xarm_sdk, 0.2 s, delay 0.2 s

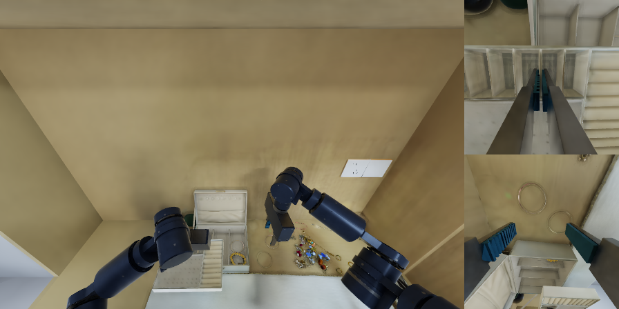R 527 -157 95, -1 11 -99, -100 -9 0, 67. L 469 154 92, 26 0 -97, 1 -100 0, 3. Base. Camera 145 1 716, 85 0 -52, 0 -100 0
right.set_servo_cartesian([527.2, -156.9, 94.9, -179.9, 6.2, -84.7])
right.set_gripper_position(623)
left.set_servo_cartesian([468.7, 153.8, 92.3, 179.9, -14.9, 0.4])
left.set_gripper_position(29)
base.move(0.0, 0.0, 0.0)

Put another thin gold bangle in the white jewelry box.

right.set_servo_cartesian([527.7, -176.4, 95.0, -179.7, 5.1, -85.0])
right.set_gripper_position(617)
left.set_servo_cartesian([468.8, 153.7, 92.3, 179.8, -14.9, 0.4])
left.set_gripper_position(0)
base.move(0.0, 0.0, -0.2)
